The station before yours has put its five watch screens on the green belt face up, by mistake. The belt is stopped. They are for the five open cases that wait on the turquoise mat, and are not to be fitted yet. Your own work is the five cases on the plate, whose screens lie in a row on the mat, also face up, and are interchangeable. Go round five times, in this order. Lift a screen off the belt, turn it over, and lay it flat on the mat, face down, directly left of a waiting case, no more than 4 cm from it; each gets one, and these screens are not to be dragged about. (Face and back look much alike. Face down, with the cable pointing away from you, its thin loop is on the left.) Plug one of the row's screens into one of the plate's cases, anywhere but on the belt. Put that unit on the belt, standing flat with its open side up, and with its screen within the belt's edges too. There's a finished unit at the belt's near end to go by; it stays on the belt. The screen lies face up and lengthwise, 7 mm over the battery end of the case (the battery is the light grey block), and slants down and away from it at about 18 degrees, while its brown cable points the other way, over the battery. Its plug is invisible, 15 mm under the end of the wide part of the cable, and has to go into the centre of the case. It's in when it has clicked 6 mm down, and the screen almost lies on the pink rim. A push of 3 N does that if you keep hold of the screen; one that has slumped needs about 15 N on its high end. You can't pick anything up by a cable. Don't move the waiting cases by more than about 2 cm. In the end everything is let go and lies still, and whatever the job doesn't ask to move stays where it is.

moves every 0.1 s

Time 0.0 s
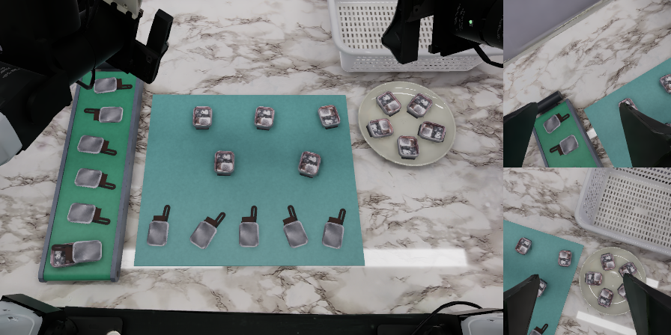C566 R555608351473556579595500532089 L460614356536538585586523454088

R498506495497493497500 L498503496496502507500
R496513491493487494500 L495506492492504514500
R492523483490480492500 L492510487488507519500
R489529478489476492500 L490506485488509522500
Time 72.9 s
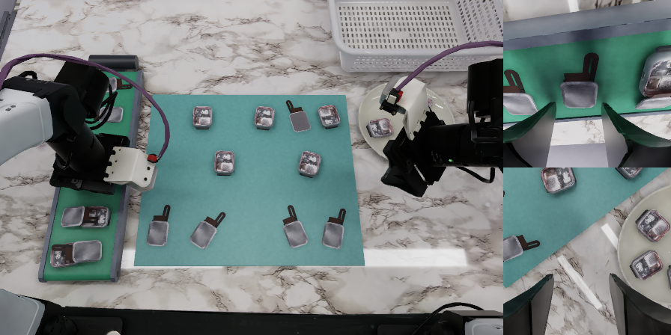C566 R556652318448578536558501582059 L426670318499600499487499401049

L501507500
L501503501
L501502501
hold
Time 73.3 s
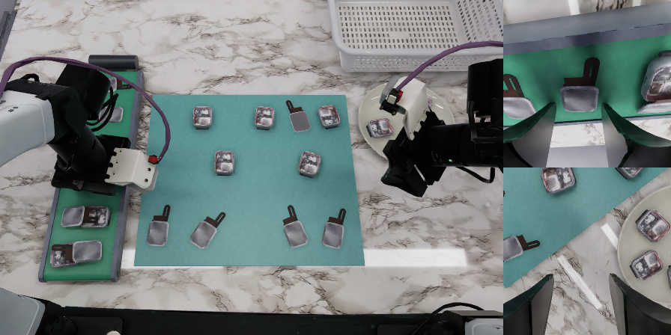C566 R556652318448578536558501582059 L426671318499600500487499401049

hold
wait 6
L501501499499500500477
L501501499499500500477
L501501499499500500483
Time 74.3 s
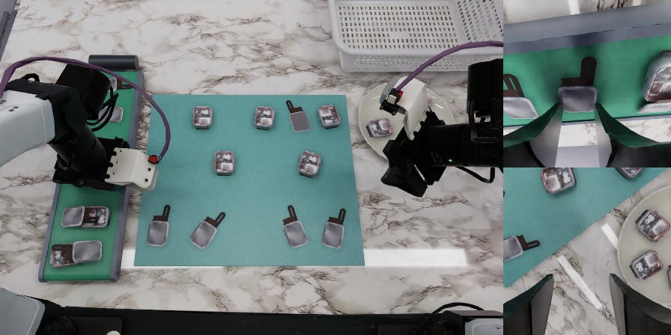C566 R556652318448578536558501582059 L426671318499600500487499401034

L501501499499500499492
L501501500500500499492
L501501499500500499492
R497500499501497504500 L501492500
R494499499501494508500 L501483499
R489498498502491512500 L502475500500499491490
R486498498502489514500 L503467500500498483490
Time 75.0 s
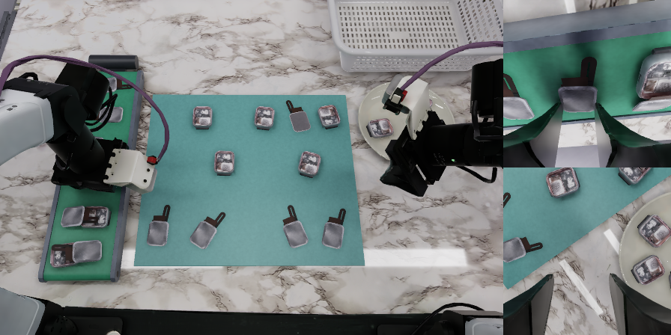C566 R556652318443574535555504583059 L425670317501600497488497401034

R481496497503487515500 L510458504502498475490
R478495496504486516500 L519452504504499471490
R475494496504486517500 L535455502504500469490
R473493496505486517500 L545460499504501468490
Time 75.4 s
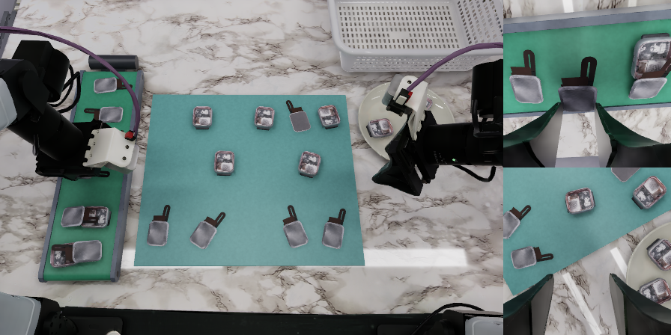C566 R551650318431565530546508589059 L428662318524597497492499400034

R469493495504487517500 L551467497503500467490
R466493494504487517500 L553470498503499467490
R463492493504487518500 L554471501504498466490
R460492492504487518500 L556471501504498466490
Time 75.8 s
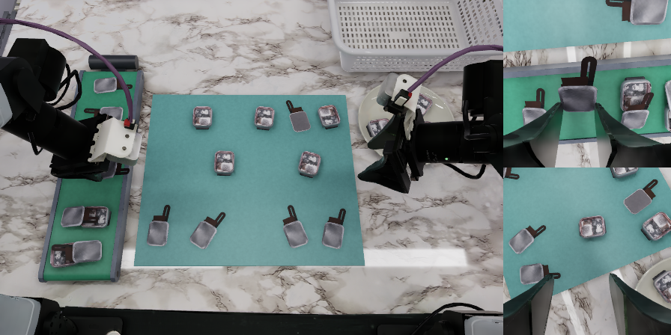C566 R543648319420554526536508593059 L440658317549587497493500400034

R460491492503488518500 L556472501503497465490
R460491492503488518500 L557474499503497465490
R461490493503489519500 L558475498502498465490
R461490493503489519500 L559473499502498465490
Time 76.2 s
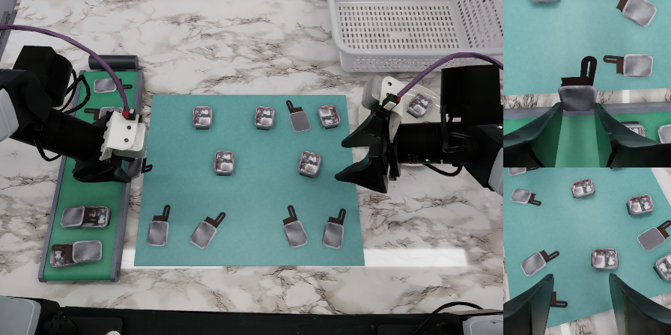C566 R533646318411541520525508596059 L453656316570571497496500400034

R462489493503489519500 L559470501503498464490
R462487494503489518500 L558469502503498463490
R462486494504489518500 L557467503503498463490
R463486493504490518500 L556465505504499463490
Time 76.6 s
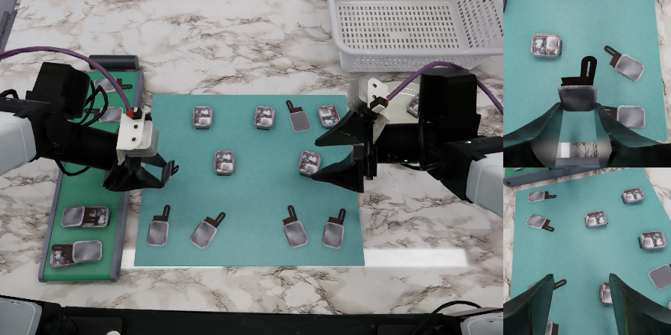C566 R523645317404526513516508598059 L466656314587549499501497400034

R464486493504490519500 L556464506504500463490
R464485494505490519500 L555462507505501463490
R466483496506490518500 L553460508506501463490
R469482495507491517500 L551459509507502463490
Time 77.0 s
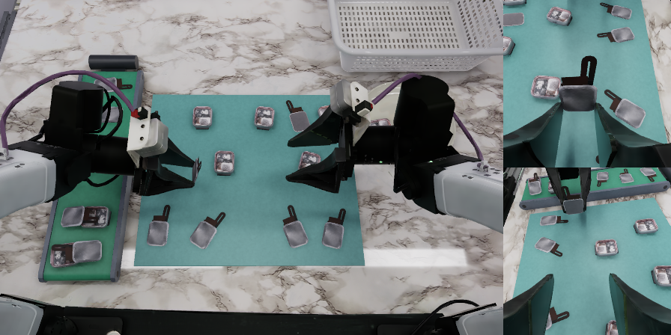C566 R512644317401511505506508599059 L478654315596527503505495400034

R476482495507493514500 L545463505506503467490
R479483494506495510500 L544466500506504472490
R481485494504497506500 L542464496507505477490
R482488494503499504500 L539463494508505481490
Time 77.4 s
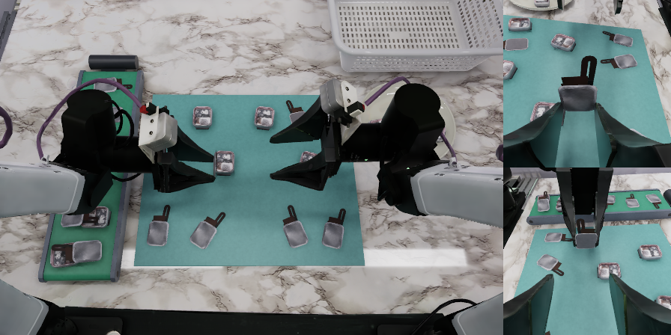C566 R506641316400502500500504600059 L486654316599512502504491400034

R483493497 L533464495509504485490
R488496501 L521467499509501490490
R489497503 L513473504508499493490
R489497504 L512479504506499495490
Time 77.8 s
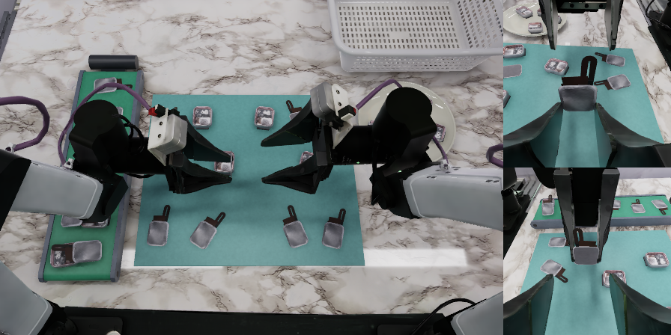C566 R503640314400501498498503600059 L492649315600504500500494400034

R487496504 L514483503505499496490
R486497504 L515485503504499497490
R489497505 L513486504504499497490
R492498505 L510485506504499497490
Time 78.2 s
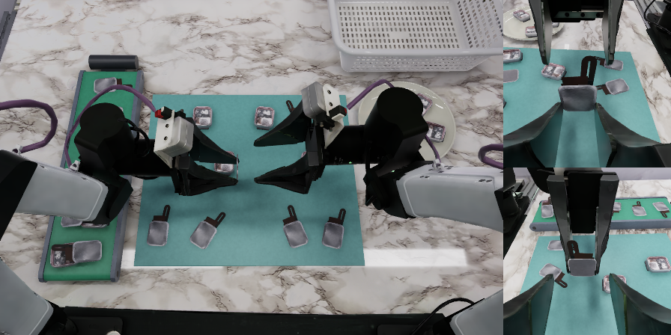C566 R501640314400501498498503600059 L494649314600504499499494400034

R494497504 L508485506505499497490
R495497504 L507484506505499497490
R495497503 L507484506505499497490
R496497503 L507484506505500497490
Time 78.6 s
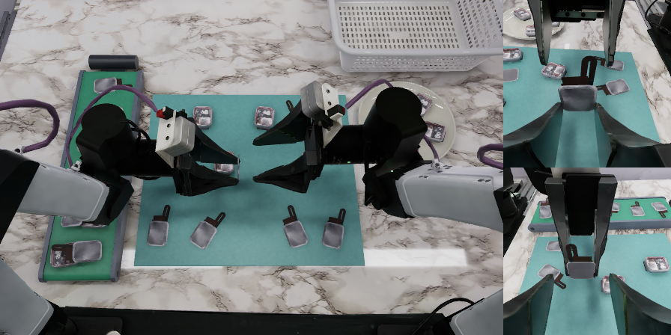C566 R500640315400501499499503600059 L495649314600504500500494400034

R496497503 L506484506505500497490
R498498503 L504486505505500497490
R499499502 L502490503503499498490
L500494500
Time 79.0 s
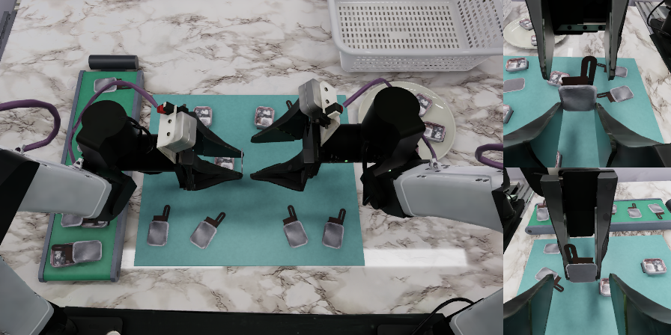C566 R499639316400501501501503600059 L496646315600501500500497400034

L500496500
L500497500
hold
hold
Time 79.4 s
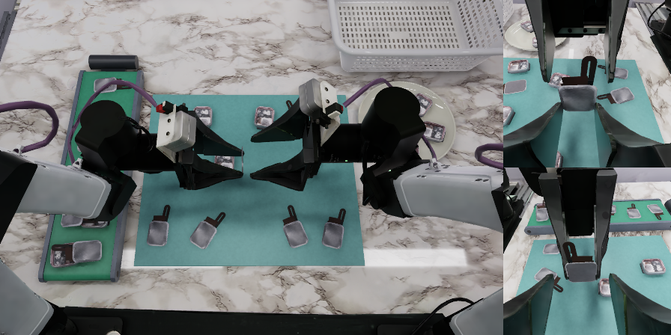C566 R499639316400500501501502600059 L496646315600501501501498400034

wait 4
R497500499
R494500499
R491500499
R490500501
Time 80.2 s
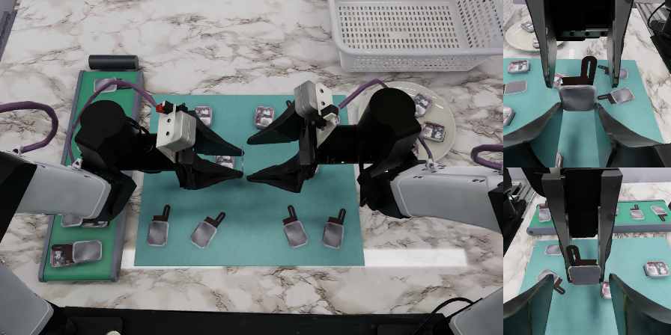C566 R498640315400501499499502600059 L496645315600501501501498400034

R491499503
R494500504
R497500504
R499500503
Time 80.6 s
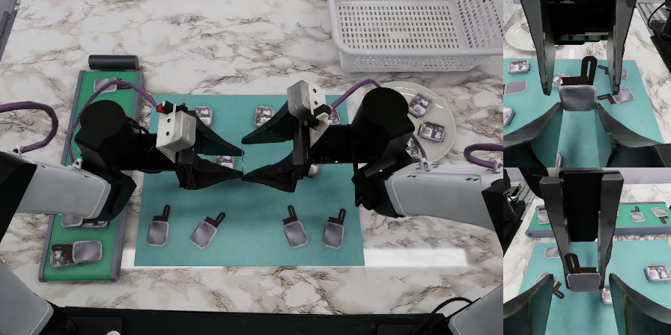C566 R496640315400500500500502600059 L496645315600501501501498400034

R499500503
R499500502
hold
hold
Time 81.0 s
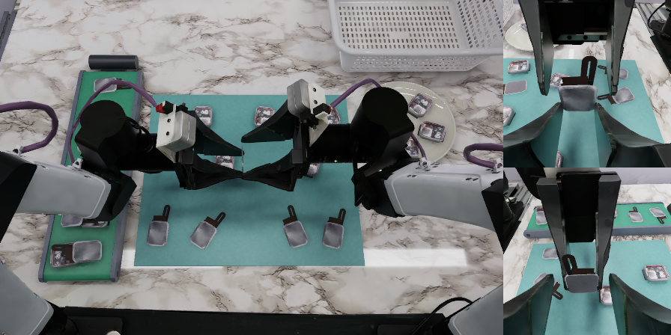C566 R496639316400500501501502600059 L496645315600501501501498400034

hold
hold
R500500500500499499466
R500500500500499499466
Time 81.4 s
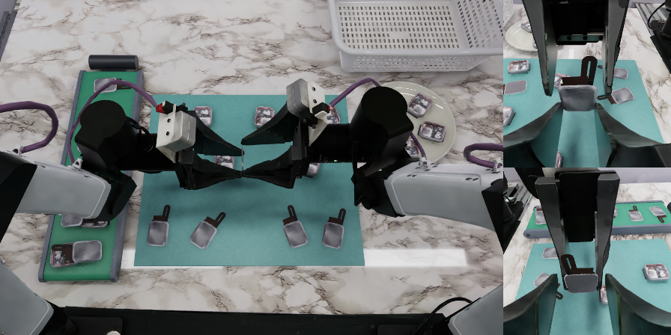C566 R495640316400501501501503600042 L496645315600501501501498400034

R500500500500499500475
R501500499501500500491
R501499499501500500491
R501499499501500500491
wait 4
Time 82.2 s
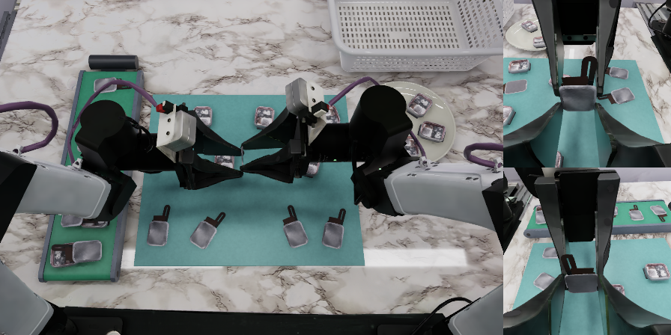C566 R495640316400501500501503600034 L496646315600501501501498400034

L499500499500501500519
L499500499500500500519
L500500500500500500516
hold
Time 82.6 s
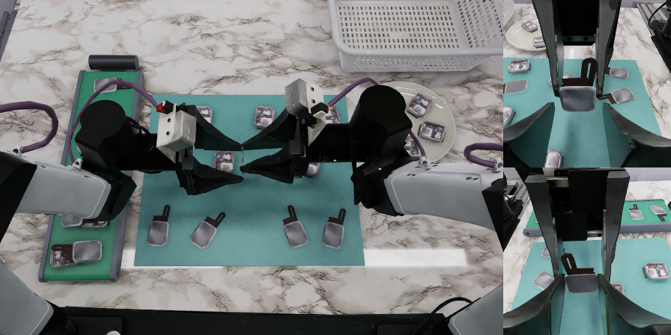C566 R495640316400502500501503600034 L496646315600501501501498400052

R500498499
R500498499
hold
R509500500 L491500500
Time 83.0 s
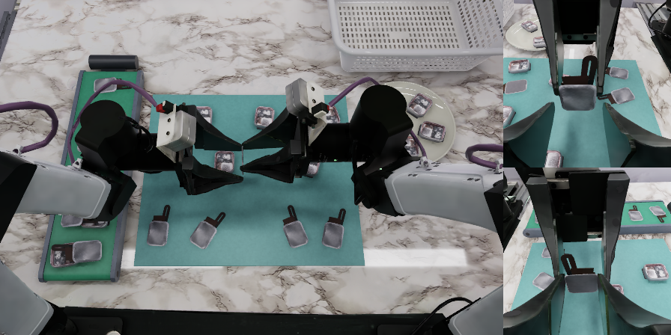C566 R496640316400501500501502600034 L496646315600501501501498400052

R518500500 L482500499
R518502505495502497490 L478501499494499505500
R513503509492503494490 L478503498488498511500
R502505512488504491490 L481504496482497515500
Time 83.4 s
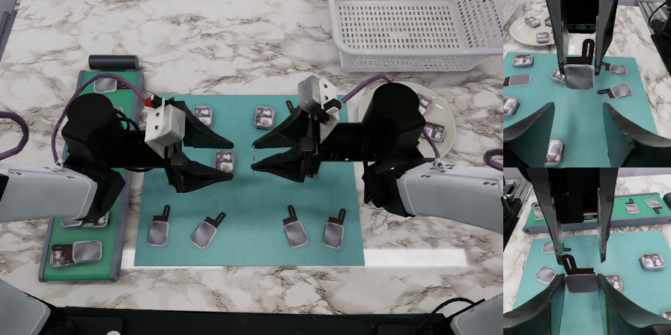C566 R500640317400504503503506600034 L492643315600505503503495400052

R494507515487505489490 L482509496478497518500
R489508519486507488490 L480515499475495519500
R485511518485508487490 L477520500472493521500
R483512518485509487490 L474522498472491521500
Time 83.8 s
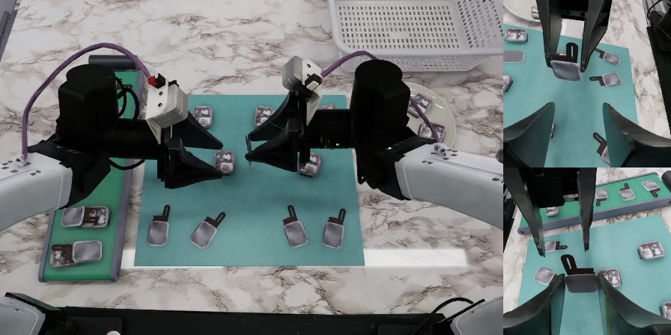C566 R497640321401514508510517598034 L488642316598521504509479403052

R482514519484509487490 L472519497473490521500
R482517521484510487490 L471515496474489520500
R482522521482511487490 L471512497475488520500
R482524520481512487490 L471510498477487520500
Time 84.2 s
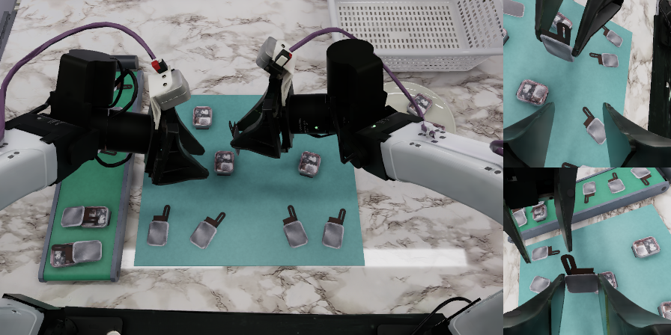C566 R492641327404525514520526594034 L482645316591540507524461411052

R482523520481512487490 L471508498478487519500
R482520521482513488490 L470507498478486519500
R482518521483513488490 L470506499479485518500
R482519520483514489490 L471505500479484518500
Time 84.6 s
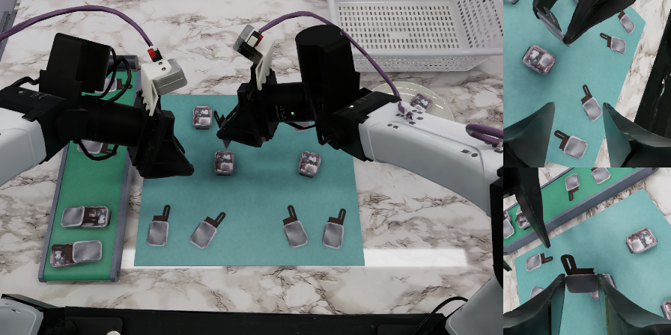C566 R486644332409536519533536587034 L475645317582557511542454422052

R482519520482514489490 L471506501479483518500
R482520520483515489490 L472506502478482518500
R482519520483515489490 L471507503478480517500
R482519520484515490490 L471508502478479517500
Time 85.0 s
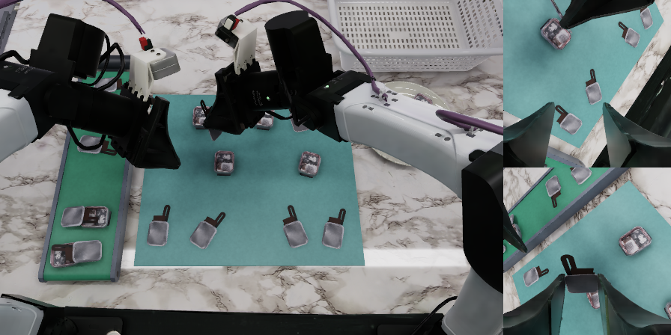C566 R481646338415547525546543578034 L468644319570571513561452437052

R482519519484516490490 L471507502479478517500
R482519519484516490490 L472506503481478517500
R482520519484517490490 L472505504482477517500
R482519519485517491490 L471505504483476517500
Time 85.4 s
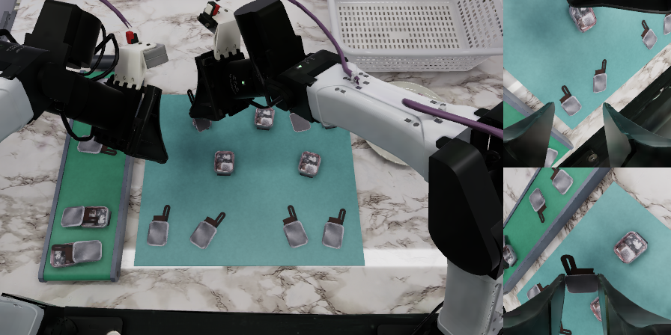C566 R475648344423557529560547565034 L462644320555582515578456456052

R483520518486517491490 L470505504483475517500
R483521518486518491490 L470504504485475517500
R483521518486518491490 L470504504486474517500
R483521518487518491490 L471504504487474517500
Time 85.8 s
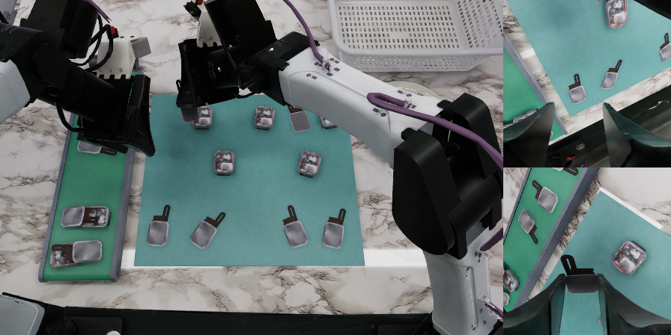C566 R470650350432565534571548551034 L455644322538591517591466478052

R484522517487519491490 L470504505488473517500
R485525516487519491490 L470504506489473517500
R486527515487520491490 L469503505490472517500
R489532513487520491490 L469503505491472517500
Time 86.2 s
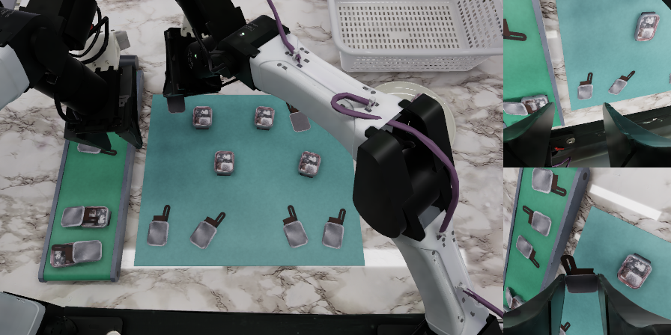C566 R464653355441572538581547535034 L449643324520596517598479501052

R491535511488520491490 L469503505492472517500
R495538507489520492490 L470505505493472517500
R497538506490520493490 L470506504494472518500
R500538503492516494490 L471510504496478514500
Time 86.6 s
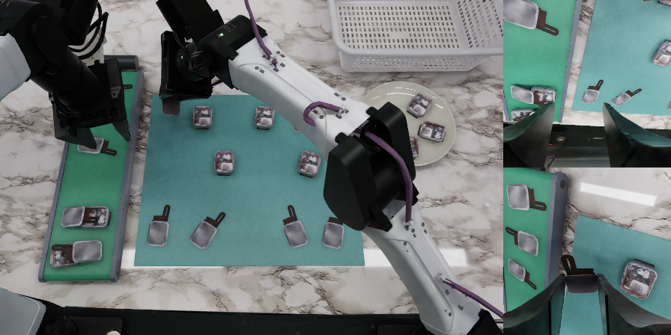C566 R462660358452578540588544518034 L443644326503598517597493523052

R499533503494511496490 L474512504496485510500
R500530503496507497490 L477513503497491506500
R499526503497505498490 L480514503496494504500
R498522503498503498490 L485514502496496503500
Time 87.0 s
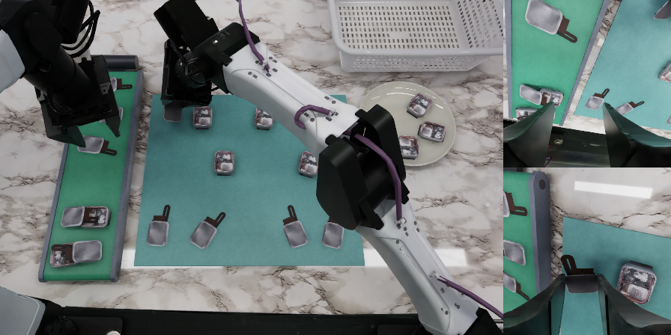C566 R462665357457581540590542511034 L438644328497598518595497532052

R498521503499503499490 L489517500496497503500
R497522503 L491519499496498503500
R497522503 L491521498496498503500
R497524502 L492522498496498503500
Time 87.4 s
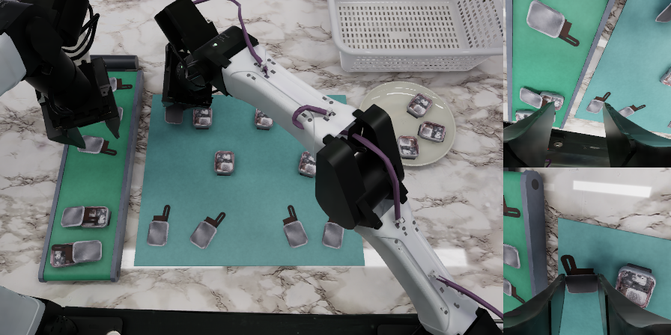C566 R462667358458581540590542510034 L438646328497598518595497532052

R497522502 L492519498496498502500
R497519503 L492516498496498502500
R496514504 L492513498496498502500
R496512504 L492512498496498502500
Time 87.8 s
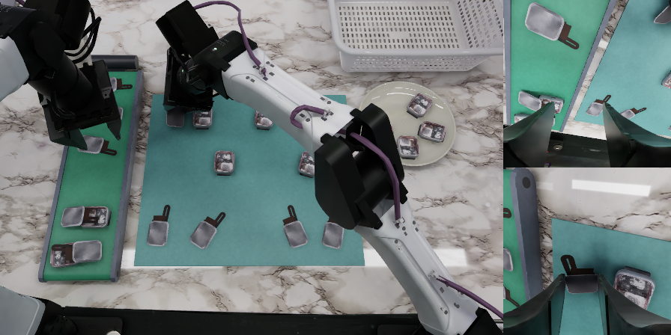C566 R463670357458582539590542510034 L438648328497598518595497532052

R496512503 L492513497495498502500
R496512503 L493511497496499502500
R497513502 L495508498497499502500
R498513500 L498503499
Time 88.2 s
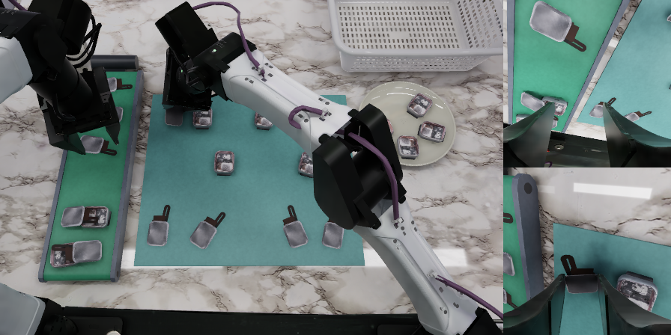C566 R462670358458581541590542509034 L436651328495599514594500534052

R499509500
R500507499
R500507499
R500507499
R500507499
R500505499
R500503499
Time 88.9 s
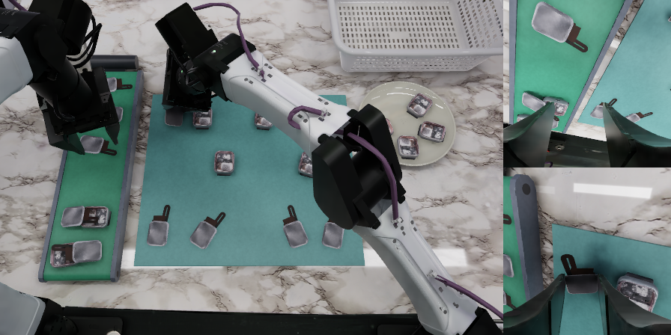C566 R462671358458581541590542509034 L436651328495599514594500534052

R500503499499500499514
R500503499499500499512
R500502499499499499510
R501497499
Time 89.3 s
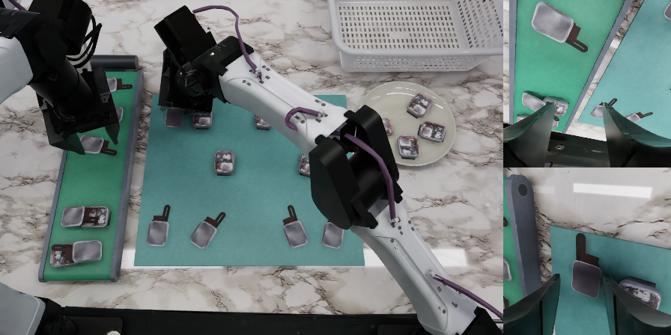C566 R461672359458581541590543508045 L436651328495599514594500534052

R502497499
R503497498
R503494498
R503490498
